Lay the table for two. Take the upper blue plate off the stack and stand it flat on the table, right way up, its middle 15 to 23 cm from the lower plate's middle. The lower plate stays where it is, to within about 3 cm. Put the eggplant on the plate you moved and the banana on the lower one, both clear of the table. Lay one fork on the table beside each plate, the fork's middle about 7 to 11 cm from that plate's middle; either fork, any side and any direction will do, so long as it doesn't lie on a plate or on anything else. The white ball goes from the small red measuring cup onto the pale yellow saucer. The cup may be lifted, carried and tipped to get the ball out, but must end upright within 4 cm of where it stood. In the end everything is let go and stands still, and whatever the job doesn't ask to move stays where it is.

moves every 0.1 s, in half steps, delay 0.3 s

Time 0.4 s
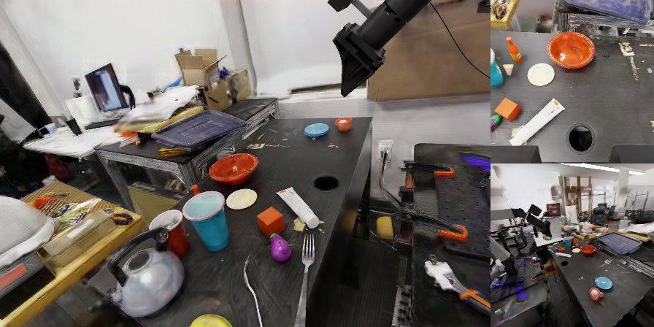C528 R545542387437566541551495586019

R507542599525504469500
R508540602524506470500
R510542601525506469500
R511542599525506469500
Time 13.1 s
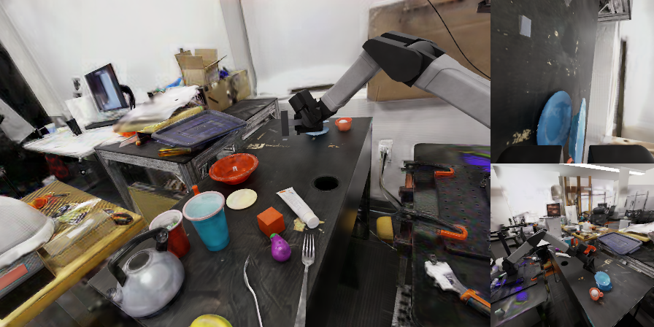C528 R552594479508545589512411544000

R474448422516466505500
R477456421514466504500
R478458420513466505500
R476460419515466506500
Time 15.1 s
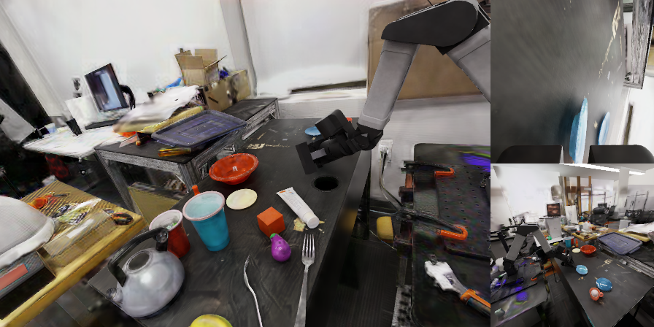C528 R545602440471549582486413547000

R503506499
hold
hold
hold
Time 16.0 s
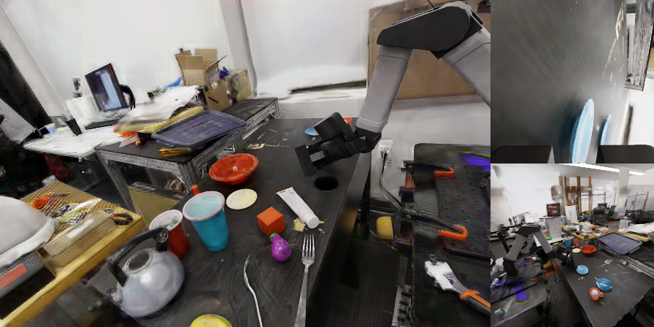C528 R545604440471550582484413547018

hold
hold
hold
R504494489
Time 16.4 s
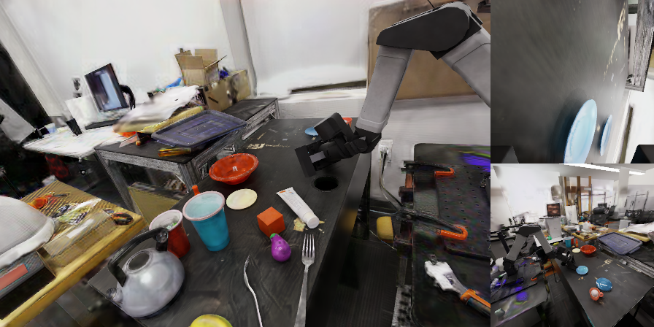C528 R545604440471550582483413547034

R508492482500498500500
R511470474501496503500
R511446469503496506500
R515432467498500511500
R514426471495504516500
R523444488485516521494
R537474501476526525494
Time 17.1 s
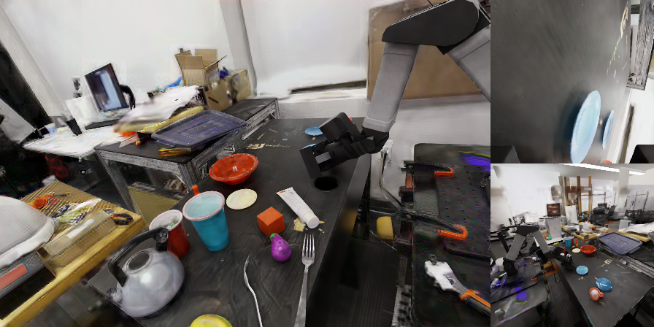C528 R548603436471550581482413547034

R542500515468534527500
R546506532465538528500
R539494544467542532500
R531484546470542536500
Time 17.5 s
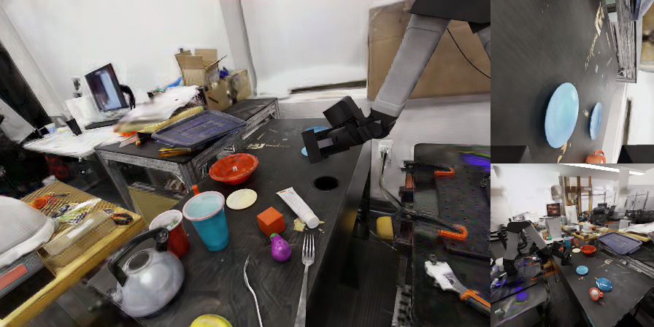C528 R550594435470550581494414551026

R529484542470540536500
R532488537470540536500
R535492535468540535500
R534496534466540534500
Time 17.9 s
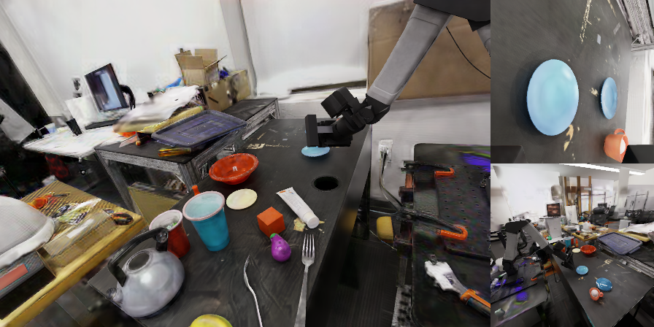C528 R557596442480558579517423561028

R534500534466540534500
R532506533465540533500
R535518527463540532500
R536524521459540530500
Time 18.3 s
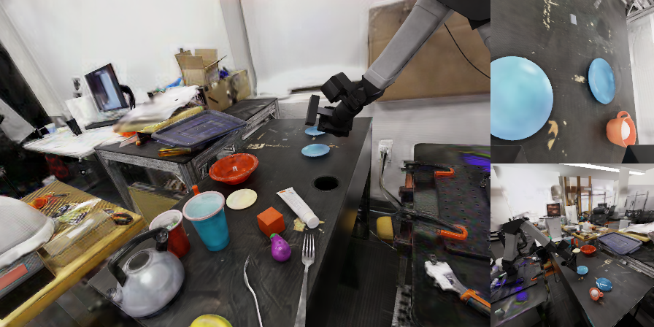C528 R562593450484564575541435564028

R537522520459540530500
R535518520459542530500
R533514522461542531500
R533514519460542532500
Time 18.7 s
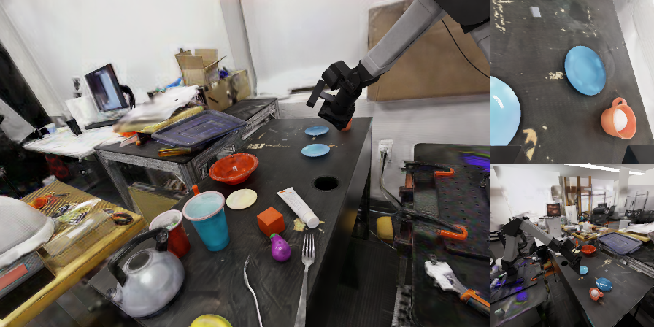C528 R567592458488571570563451561028

R535514516458542531500
R537514512457542530500
R536512514458542531500
R534512513458542531500
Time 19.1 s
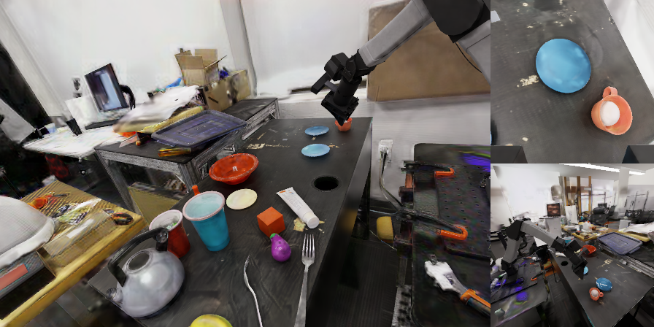C528 R573592465489578562580470552028

R528508516469534526500
R519504516477526519500
R511502509485518514500
R504500509488514512500
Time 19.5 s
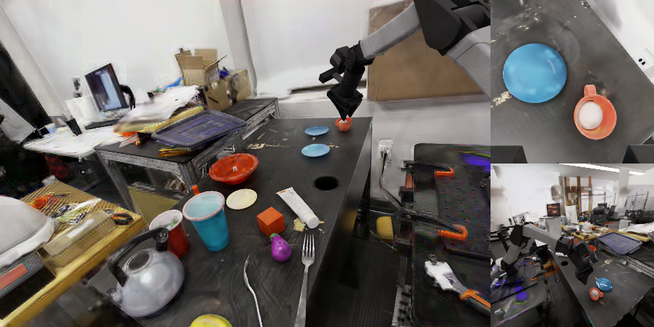C528 R578592473489584553592489537028

R504502505490510508500
R507500509494508506500
R510500506497508505500
R508500510497506505500
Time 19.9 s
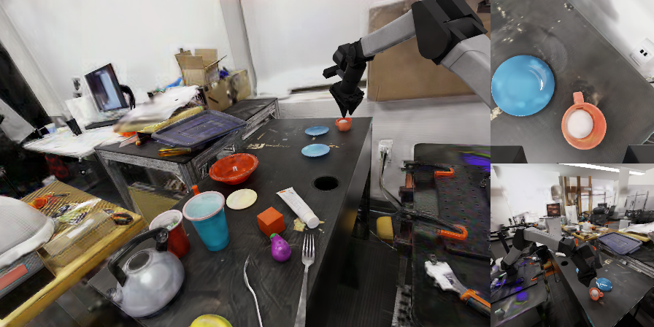C528 R579592477487585551595496530028

R508498514500506504500
R508496518501506505500
R509496517501506505500
R505496515501506505500
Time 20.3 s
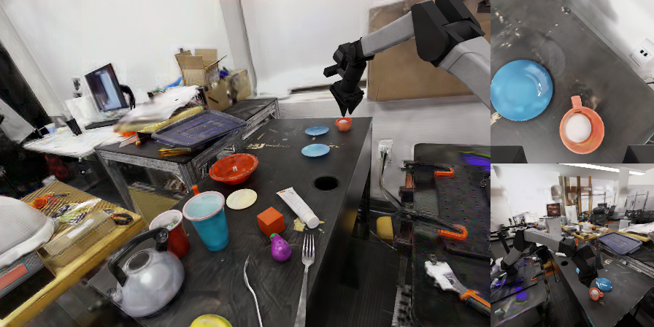C528 R580591479487585551596498529028

R505498512501506503500
R504498509501506503500
R504498509501506503500
R505498507500506504500
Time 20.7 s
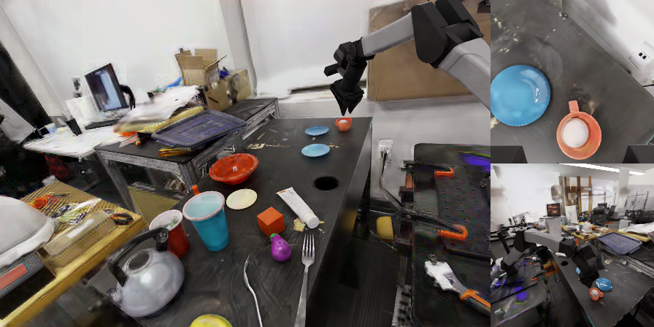C528 R580591480486584552596498528028

R505498507
R504498505
R503500502
hold
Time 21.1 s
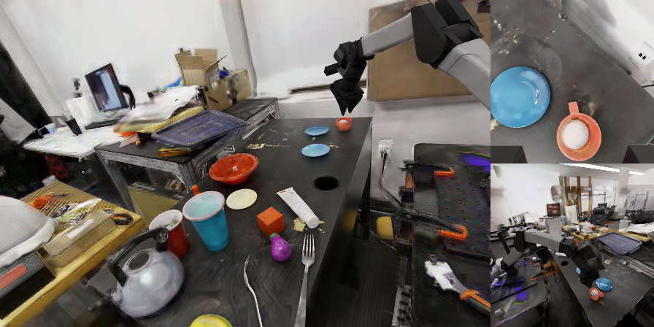C528 R580591481486584553596498528028

hold
R499502497
hold
hold
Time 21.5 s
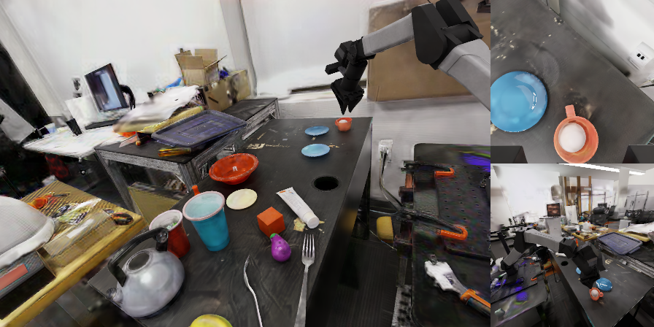C528 R581590482486583553597500526028

R500502496
hold
R500506507
R499512518503500499500
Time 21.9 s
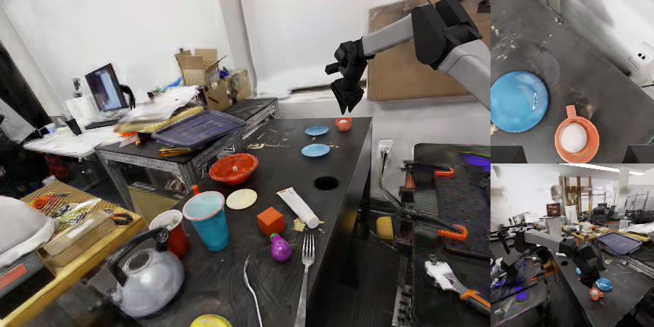C528 R581591481486584553597500526028

R498520527
R499526530
R501526526
R503526515
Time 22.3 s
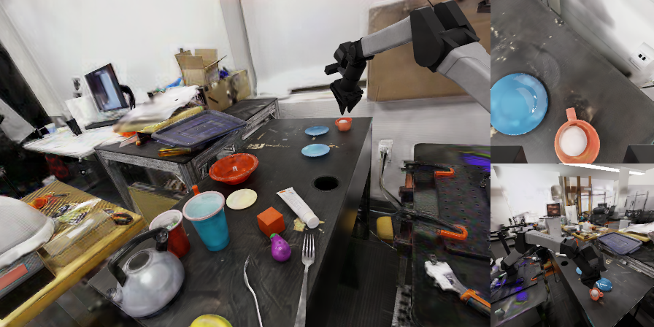C528 R580591483486583553597500526028

R503528502
R503526502498500499500
R501522503
R501528503
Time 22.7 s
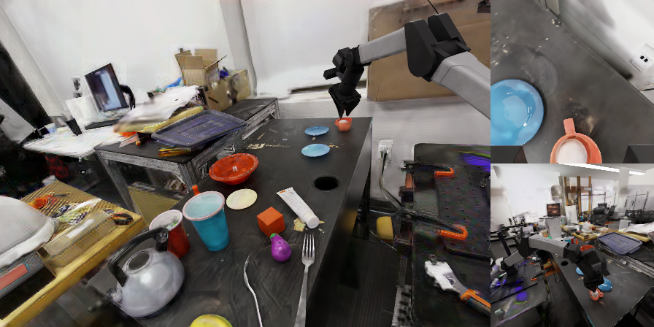C528 R580596486486583553597500525028

R501528503498500499500
R501518505
R500512507
R499504509
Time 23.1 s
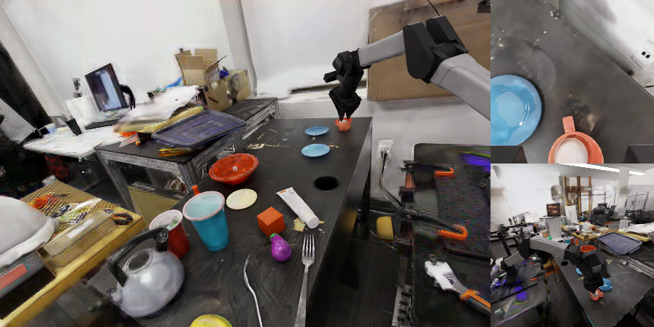C528 R580599486486584552597500525028

R498496511504498500511
R499494509504498500511
R499494509504500500506
R500496507
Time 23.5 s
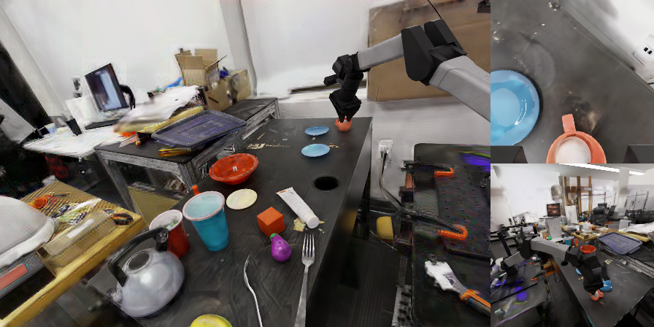C528 R580602485487585551597500525030

R500496507
R500496507
R500502507
R500508504501500498500
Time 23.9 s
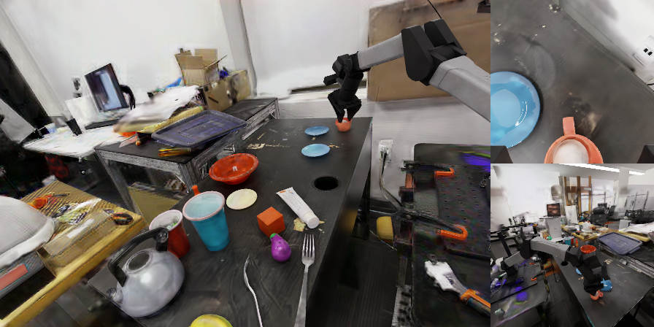C528 R580601486487585551597500525039

R501512503
R500518500
R501516498
R500510500
R500506500
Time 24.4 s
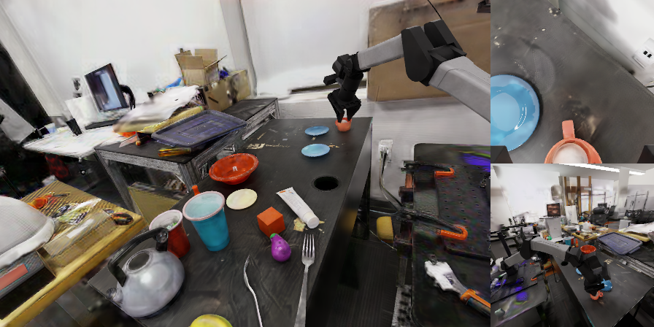C528 R580602486486584552597500525039

R500506500
R500506500
R500506500
R500506500
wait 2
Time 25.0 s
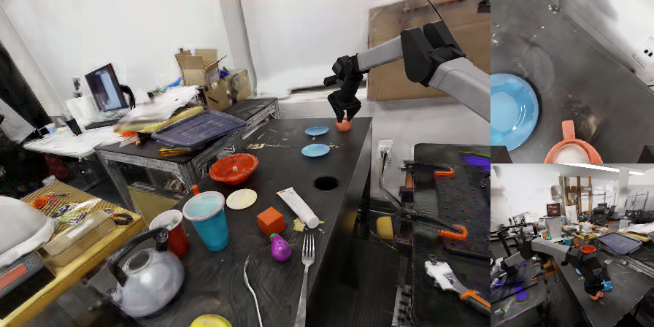C528 R580603486486585551597500525039

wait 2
R500500500500500500486
R500500500500498500486
R498500499500500500491
R501500498500500500492
R501500498500500500492
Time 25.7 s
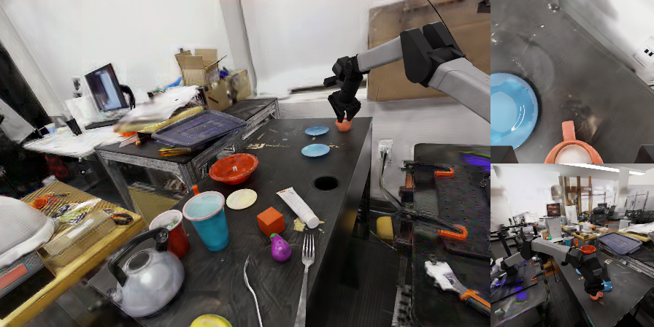C528 R580603486486585551597500525034

R501500498500500500492
R500490500
R500480500503500499490
R499460502506500501490
R498440503508500502490
R500418500512500503490
R499394497514500504490
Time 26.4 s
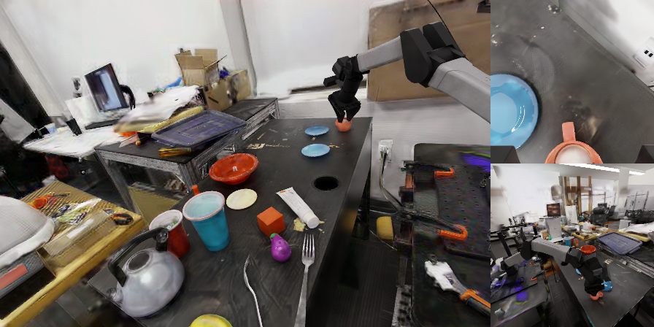C528 R580603487486584552597500525033

R499378497516500505490
R499368502519500504490
R499386497516500505490
R501410494512500503490
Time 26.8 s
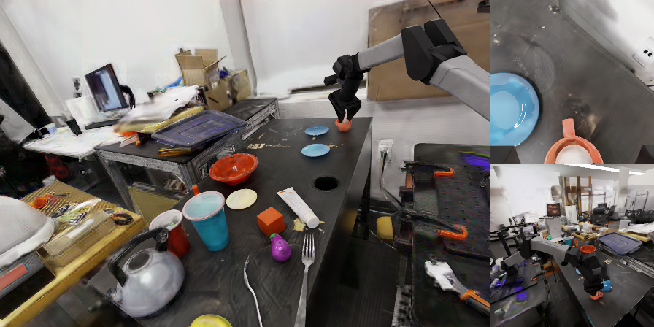C528 R580600486486584553597500525033

R502438489506500501490
R502456489
R502462489
R502460489
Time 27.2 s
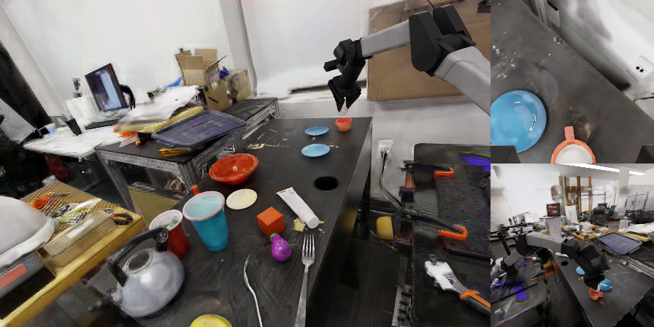C528 R580589488485580558597500525033

R502462489
R502462489
R501462491
R500466496
R502478497
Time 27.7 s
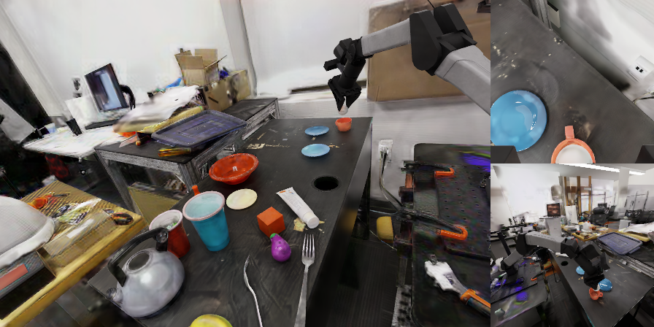C528 R580588487485580558597500525033

R503496495
R502512492
R501514494
R500512496
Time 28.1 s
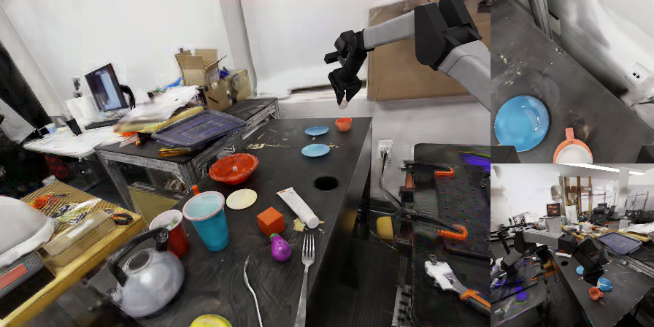C528 R580582488484578561597500525033

R501510498
R500508500
R502508501
R500508500
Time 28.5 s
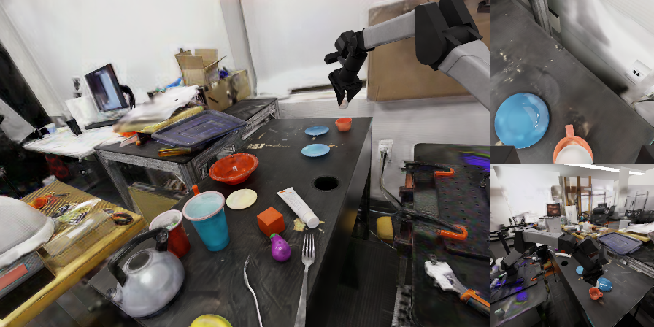C528 R580582487484578560597500525033

R500508500
R500508500
R502508501
R500506500
R499506502
R499506502
R502506501
R500506500
R496490507504498500490
R495472513511498502490
R474456505517494503490
R454442496522490506490
R437444477520484505490
R420434470522480506490
R417434468522480506490
R420440467519480507490
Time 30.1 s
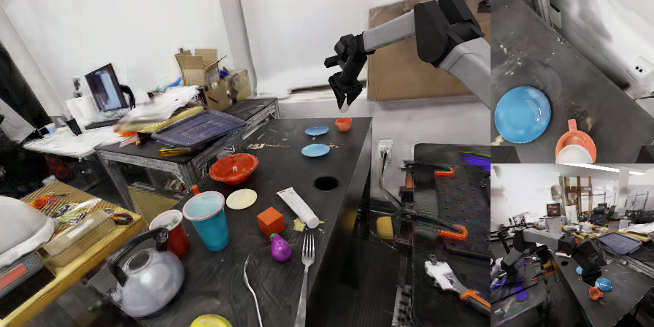C528 R578585483484580558596500527033

R425452465517482507490
R429458463515482506490
R428462460513482505490
R424458460513480505490
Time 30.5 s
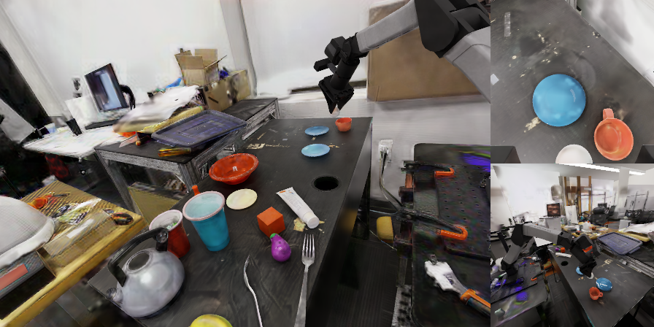C528 R566584474478579557593500537033

R421456461515480506490
R422456459514482508490
R423458457514482508490
R425458458514482508490
